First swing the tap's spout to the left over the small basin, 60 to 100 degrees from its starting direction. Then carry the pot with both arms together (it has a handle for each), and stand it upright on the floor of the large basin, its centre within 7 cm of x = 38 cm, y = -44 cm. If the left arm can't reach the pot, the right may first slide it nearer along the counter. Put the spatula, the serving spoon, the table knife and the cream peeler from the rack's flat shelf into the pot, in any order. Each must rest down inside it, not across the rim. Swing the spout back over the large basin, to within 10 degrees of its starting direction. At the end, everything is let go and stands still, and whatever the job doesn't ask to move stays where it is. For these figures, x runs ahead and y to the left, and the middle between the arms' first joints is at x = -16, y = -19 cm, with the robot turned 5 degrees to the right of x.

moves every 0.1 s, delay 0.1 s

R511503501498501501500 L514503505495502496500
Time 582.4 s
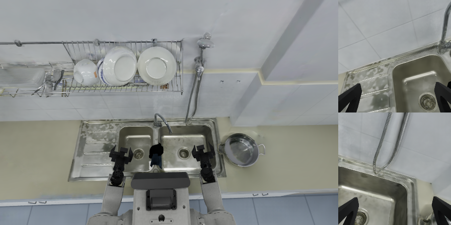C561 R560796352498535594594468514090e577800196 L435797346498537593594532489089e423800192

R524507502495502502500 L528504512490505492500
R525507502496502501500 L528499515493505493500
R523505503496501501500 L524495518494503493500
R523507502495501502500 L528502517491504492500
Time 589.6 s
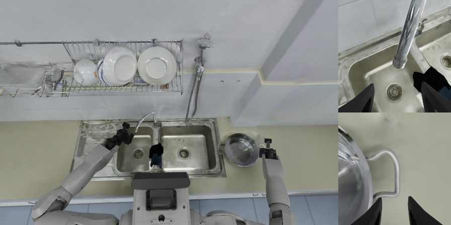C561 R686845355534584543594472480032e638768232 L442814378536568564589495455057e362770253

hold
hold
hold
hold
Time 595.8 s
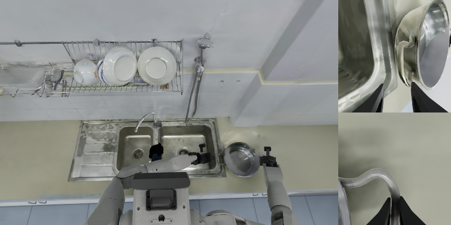C561 R690859346531583547595472487011e639766230 L588850343576562518564424491033e448794292

L501502497
L501501498
hold
L500501498
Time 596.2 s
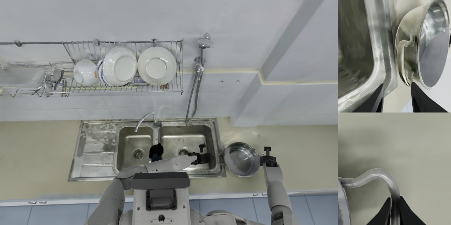C561 R690859346531583547595472487011e639766230 L588850342576562518564424492033e448794291

hold
hold
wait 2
L513507503
L525515506
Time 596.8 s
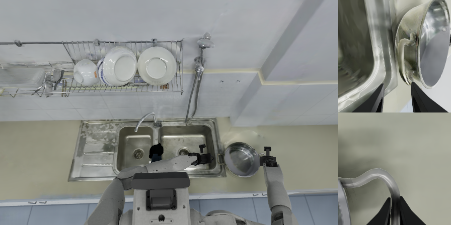C561 R690859346531583547595472487011e639766230 L588852343576563517564424492033e452794291

L532516506
L533512502
L527511502
L522510503
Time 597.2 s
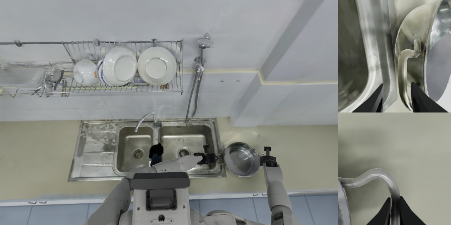C561 R690859346531583547595472487011e639766230 L598858344576563517564424493033e462793290

L511506503501501500468
L503501503501501500468
L498499504500500500483
L498499503501500500487
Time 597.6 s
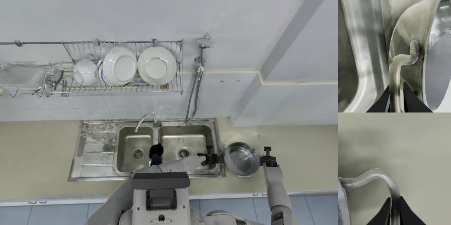C561 R690859346531583546595472487011e640766229 L603860344577562516563423493014e469792290

L498499503501500500487
L498500504501500500487
R500493500 L498494504
R500486501 L498486503
R500476501 L499477503
R504466503 L502466504
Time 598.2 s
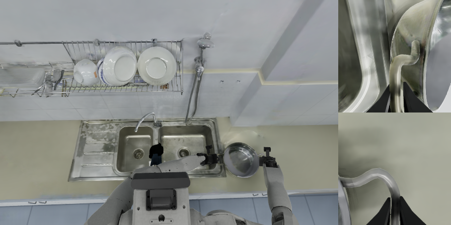C561 R688858345529584546596474487011e640765228 L601859343576564515565424493014e467792290

R507472505 L505471505
R508485504500499497490 L504483506
R506495502 L504492503
R505496501 L504493502e503501497
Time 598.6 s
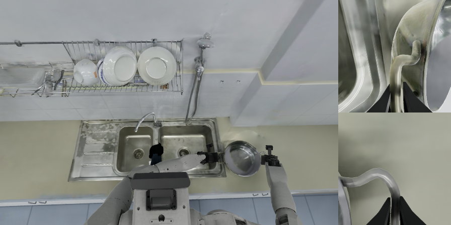C561 R688851346529584546596474487011e642761226 L601853344575564516565425492013e465792291

R506496501 L504493502
R506496501 L504493502
R505496501 L503494502
R504497501 L503494502
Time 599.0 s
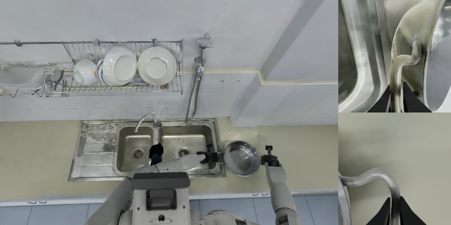C561 R688852346529584546596474488012e642761226 L601853344576564516565424493013e465792291

R504497501 L503495501
R503498500 L502496501
R503498500 L502498500
R502499500 L502499499
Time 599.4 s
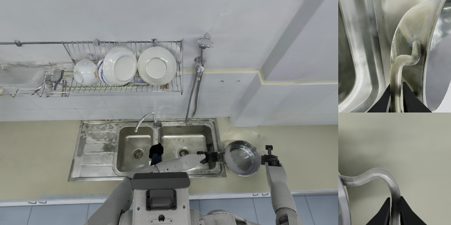C561 R688851346529584546596473488012e643761226 L601852345576563517564424492013e465792291

L501499499
hold
hold
R487499506500499500490 L486499502500499501490
R473498512500498500490 L472498504500498502490
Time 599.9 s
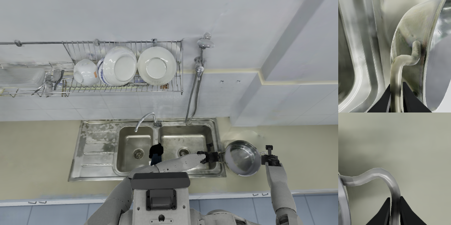C561 R688851346530584546595473488012e642761226 L602851345576563517564424492013e463792291

R464498517501497501490 L463500506500497503490
R459499519502496502490 L458506508500497504490
R459500518501496502490 L459508506500497505490
R460499518500496502490 L460507506500497505490
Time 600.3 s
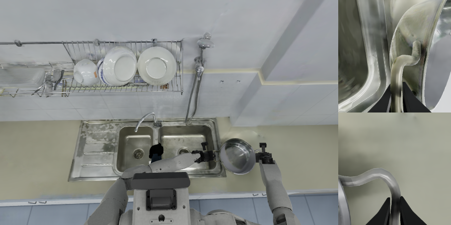C561 R677850351530583547595471491012e641763227 L591849347574564520566425494012e453794291

R460499519501496502490 L460507507500496506490e472507491
R460498520501496503490 L459507507500496506490e473507489
R460499520501496503490e498504511 L461508505500496506490
R460501519500496503490e499503512 L460510504500496507490
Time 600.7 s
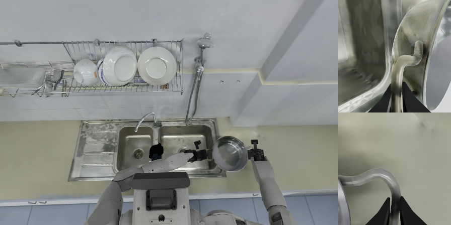C561 R664850357528583548595471496012e639766229 L577848349571567523569428497012e443796289

R460497521501496502490 L460508506500496507490
R461494522501496502490 L462506507500496506490
R459496523501496502490 L461507508500496507490
R458500521501496502490e495507516 L460509506500496507490e478503490
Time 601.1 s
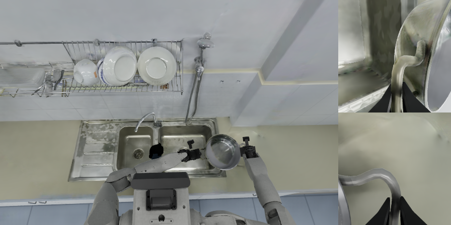C561 R651850363526583549595470501012e638769234 L565848351566571526573432500011e433796287

R459500521501496502490e496506517 L461509506500496508490e479503489
R460497522501495501490 L462509506499495508490
R460497522500495501490 L462508506499495508490
R459498523501496501490 L462507509500495508490
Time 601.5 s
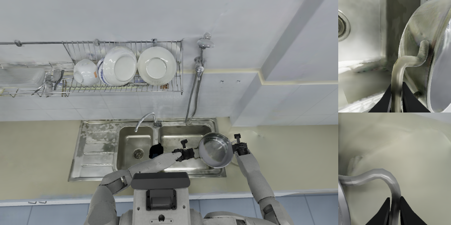C561 R638851369525583550595468506012e635772239 L552849352559576529578438504011e426797284

R458500523501496500490 L461508509500495508490
R458501522501495499490e492507522 L461509507499495509490
R459501522501495499490e494505523 L461509507499495509490
R461498524501495499490 L464507507499495507490
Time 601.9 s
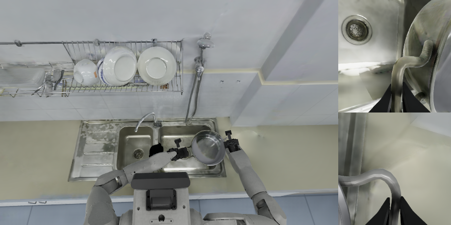C561 R624852376525582552593465511013e631776246 L539851354549581531584446509011e419795284

R462499524501495498490 L466505508500494506490
R461501522501495497490 L465506507500494507490
R461506521501495497490e487508523 L465511505499494507490
R461511520501495496490e487507524 L466515504499494506490
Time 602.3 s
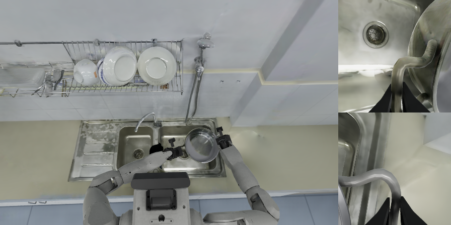C561 R612851384526579555590459516013e627779254 L528853356541585533587452514011e413794282

R463510521502494496490 L467515504499494506490e484494501
R466513522502494494490 L471518504499493506491e488494503
R469518522503494493490 L474521504499493507491
R471520521503494492490 L476524503498493508491
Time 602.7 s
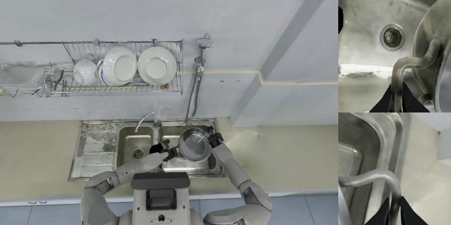C561 R599859391529575559583450523014e620783263 L517860356533588535588458522011e409793281

R477525516503494493490 L481531499498493509491
R481530513503494493490e481508519 L485537496497493511491
R485532511502495493490e480508518 L490538493497494511491
R488533510502496494490 L492539493496494512491e521503506
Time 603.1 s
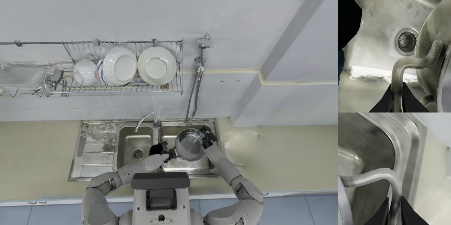C561 R593869395531571563576441527015e613787269 L514870355523591535590466529011e412795281

R488532511503496495490 L491540495496495514491e525502509
R488531509502496496490 L492537496495496515491
R489530508502497498490 L492536497495496514490
R489532508 L491538496495497514490
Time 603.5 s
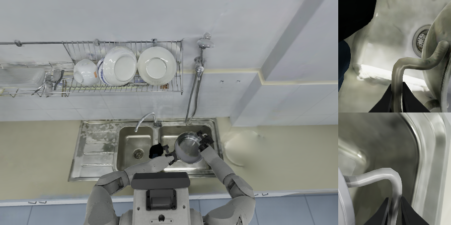C561 R592883397533567566570435530015e604791273 L514884353508595531591480536011e422796283

R487533507501498500490 L489538497495498514490
R487532507 L487537501496498514490
R488531508 L488538500496498514490e537499508
R487531507 L488538498495499513490e540498506
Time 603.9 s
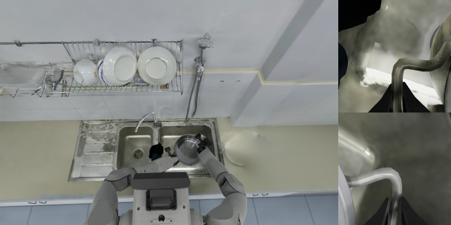C561 R591899397533566568568433531015e592794278 L513901352493596526592497538011e436795288

R488528505 L489531499496499511490
R488522507 L491527498497499509490
R488511508 L491517497498499507490
R486502507 L489509495498499505490
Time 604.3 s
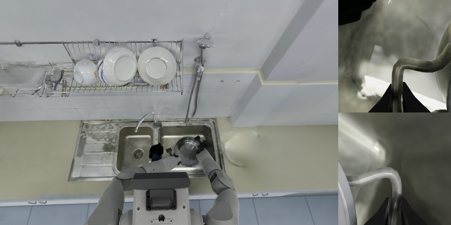C561 R591908398534565568568433530014e581796283 L513910353485596522592506538011e447795290

R490501503 L489505494499499504520
R489501502500499503490 L489505494499499504520
R489500503500500503490 L490505493498499503516
R491502500499500503490 L490506492498499502500
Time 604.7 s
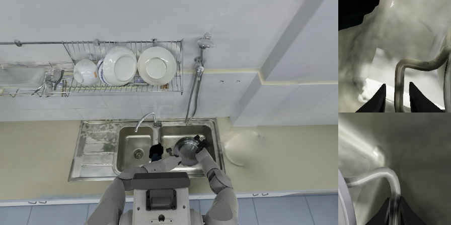C561 R591908399534564569567432530013e579796285 L512910354484596523592507538029e449795290

R492502500 L493505494
R493502500 L494504497
R494502500 L497501499
R496502499 L502485497
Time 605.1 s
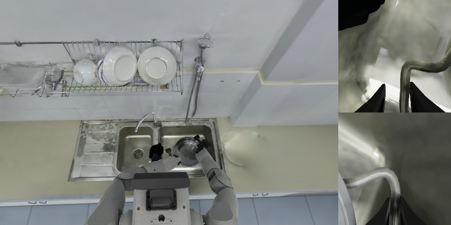C561 R591907399534565568568433529012e579796285 L511910353482596522592508538029e448795290

R498501499 L505471496
L503473497
L500468511503507500500e478473537
L498463522506513499500e471480525
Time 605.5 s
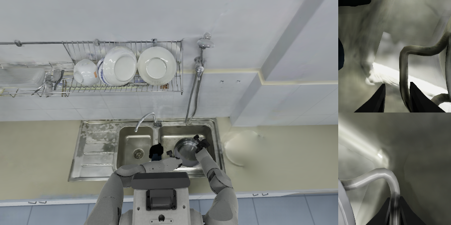C561 R589908399532566568569434531012e579796285 L513905347483596520593509536030e442791296

L498465522507516497500
L497472513506517498500
L496477505505518498500e470497498
L499475507505518498500e471501493
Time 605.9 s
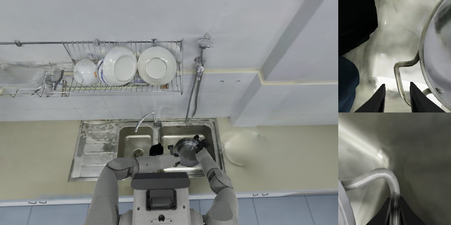C561 R589908399532566568569434531012e579796285 L513889356492594534599505511030e430784303

L498476505504516497500
L495479500503517498500
L494470505506514498500e469496495
L493461512509510498500e469499489
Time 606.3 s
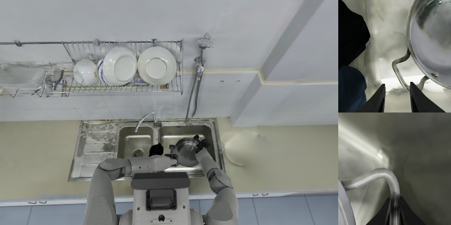C561 R589908399532566568569434530012e579796285 L513880356504592539599501487030e419783302

L493468506508506497500
L491482493505505499500
L492485494504504499500
L495483500504503499500e486506486
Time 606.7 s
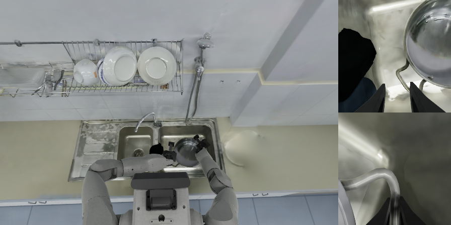C561 R589908399532566568569434530012e579796285 L511869356510588547598500480030e410781299

L496484503504502499500e489509484
L496489501503501499500
L496499490
L497497493501502500500
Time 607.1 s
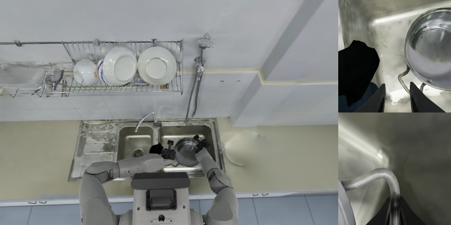C561 R589908399532566568569434530012e579796285 L510863358512585551598500478030e406782296

L498493499e494505490
L498492501503501499500e494506489
L497495498
L498500494
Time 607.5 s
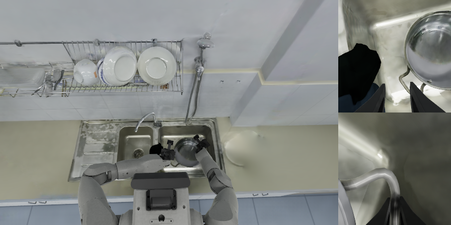C561 R589908399532566568569434530012e579796285 L509860359513583554597500477030e405783294

L499501497
hold
hold
R494501501499499502490 L490489498501503500500
R489502501499498504490 L479479497503505500500
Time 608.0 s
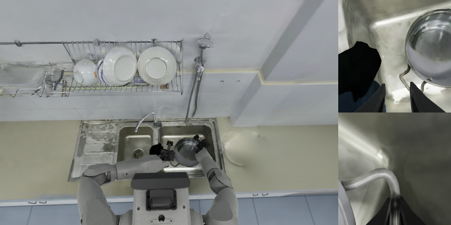C561 R589908399532566568569434530012e579796285 L509859358514583554597500476030e402782293

R485502501498498505490 L470474498504506501500
R486502500498498505490 L474480504503503502500e473491491
R486502500498498505490 L476478505503503501496e475492489
R484501501498497506490 L478475500503505500500
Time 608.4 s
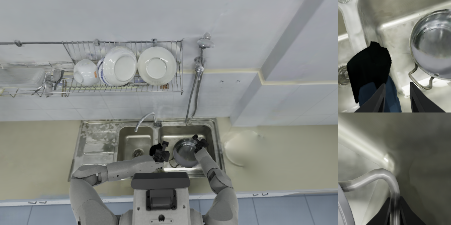C561 R586908400529568567570437533012e580796285 L499851357516581556595502470029e392778290

R483500501498497507490 L475476491502507500500
R487500501499498505490 L475483498502504501500
R486500502499498505490 L475479503504503501500
R484500502499498506490 L475474504504504501500e474486487
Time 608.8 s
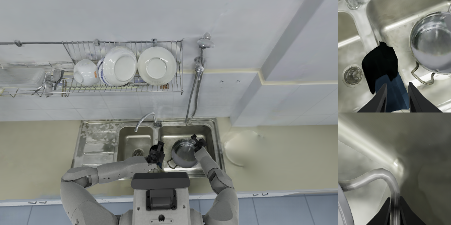C561 R581908399523571566572442537011e581796284 L491844354520580557593503464026e381772286

R480500501498498508490 L475470500504506500500e471483484
R485500501499498506490 L477479501503503501500
R484499502499498506490 L476485496502504502495
R484499501498498506490 L477479496502505501495
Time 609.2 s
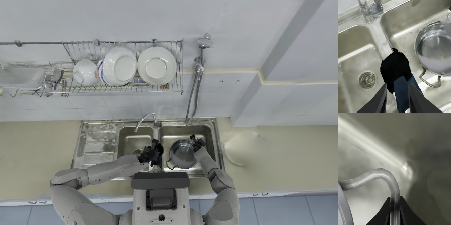C561 R577909399518574564575447541011e582796284 L481833354523577559590506458024e371765281

R480500501498497507490 L475472497503506500500
R484500501499498506490 L475476505504503501500
R489499501499499504490 L475477505504503501500e479484483
R492499501500499503490 L476475500503505501500e478482480
